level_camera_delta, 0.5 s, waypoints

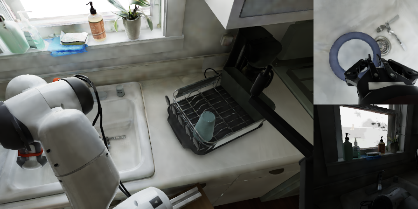R -458 951 454, 32 92 24, 86 -18 -47, 26. Camera 835, 0 78 62, 100 0 0

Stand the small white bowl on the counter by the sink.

R499530502500500499499
